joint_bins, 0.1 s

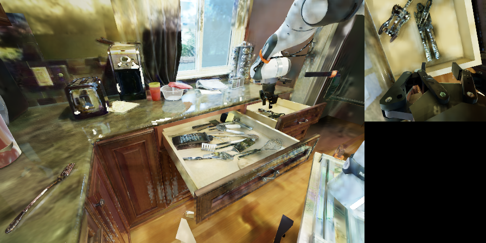R joints 12 30 -55 -122 21 141 -110, 403 -415 -30, -12 -17 -98, -81 58 0, 58. Camera 205 602 336, 62 -62 -48, -72 -70 -3

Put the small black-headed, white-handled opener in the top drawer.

140 129 124 125 131 126 140 169
